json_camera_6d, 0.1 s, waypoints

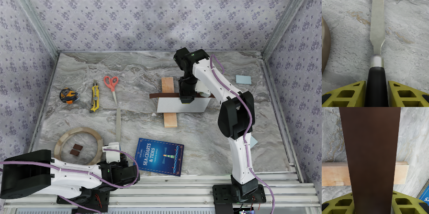R 101 -39 992, -9 52 85, 6 85 -52, 22. L -183 205 974, -4 -36 93, 99 -13 -1, 21. Camera 971, 0 -49 -87
{"right": {"position": [0.101, -0.039, 0.992], "rotation": [0.994, -0.002, 0.105, 0.056, 0.854, -0.517], "gripper": 0.022}, "left": {"position": [-0.183, 0.205, 0.974], "rotation": [-0.122, -0.926, -0.358, 0.992, -0.128, -0.005], "gripper": 0.021}}

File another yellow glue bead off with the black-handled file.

{"right": {"position": [0.102, -0.046, 0.976], "rotation": [0.994, 0.009, 0.110, 0.048, 0.861, -0.507], "gripper": 0.001}, "left": {"position": [-0.197, 0.208, 0.976], "rotation": [-0.083, -0.922, -0.379, 0.992, -0.111, 0.053], "gripper": 0.000}}
